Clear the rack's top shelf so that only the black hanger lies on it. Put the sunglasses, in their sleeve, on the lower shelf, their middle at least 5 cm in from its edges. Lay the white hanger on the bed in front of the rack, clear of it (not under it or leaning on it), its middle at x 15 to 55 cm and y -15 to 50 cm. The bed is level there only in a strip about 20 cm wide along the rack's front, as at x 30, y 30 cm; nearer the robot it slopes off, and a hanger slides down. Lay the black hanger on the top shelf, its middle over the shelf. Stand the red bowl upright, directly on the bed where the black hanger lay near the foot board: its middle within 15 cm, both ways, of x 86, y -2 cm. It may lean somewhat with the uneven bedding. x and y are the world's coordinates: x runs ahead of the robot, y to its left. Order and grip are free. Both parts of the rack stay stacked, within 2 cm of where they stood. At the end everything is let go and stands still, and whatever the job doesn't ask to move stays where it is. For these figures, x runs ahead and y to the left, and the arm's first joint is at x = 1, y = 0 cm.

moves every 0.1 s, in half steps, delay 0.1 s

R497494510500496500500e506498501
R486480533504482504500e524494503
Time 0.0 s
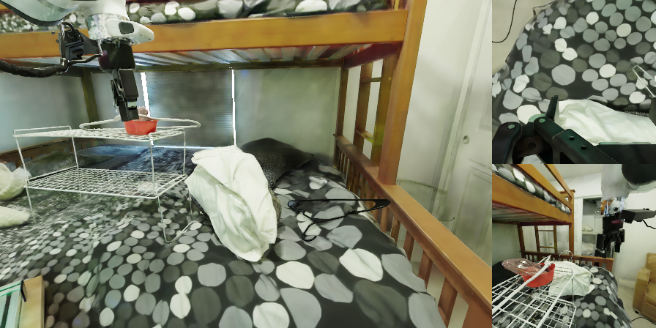C517 R431520399511599490443514581088e361448303

R472456569505462507500e549486508
R455432610509442511500e578480519
R444414640511426513500e602476538
R434408657508416515500e613476563
R427412663505410513500e613480587
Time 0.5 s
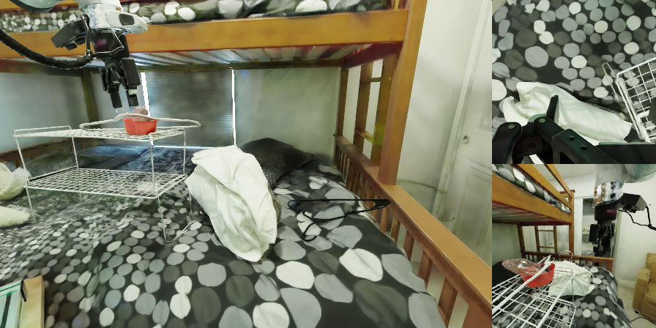C517 R421509416508600501418506556088e369446305

R425420660499410510500e602488608
R424432650497416506500e583496620
R428446635496424502500e561502620
R441458610496438500500e540506605
R461468576496456498500e525508581
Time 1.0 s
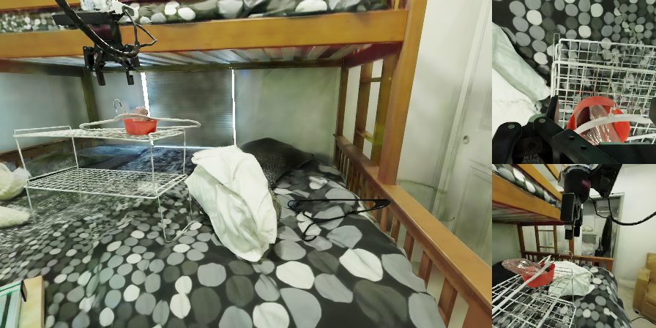C517 R404499443501600507400501508088e382444318

R485476543496474498500e514506554
R504480519496486496500
R512482503496494498500
R512484499496496498500
R510486497
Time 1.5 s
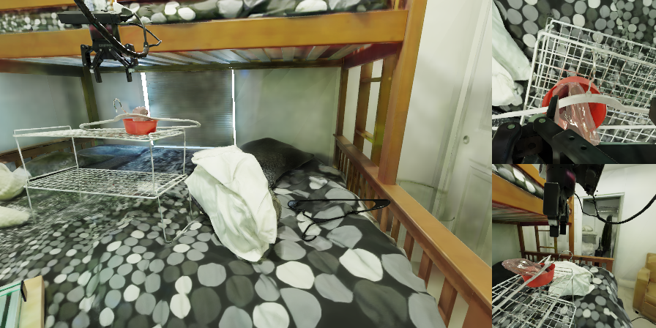C517 R401497448501600506400501498088e385445325

R508488499
R506492501
R504496502
hold
hold
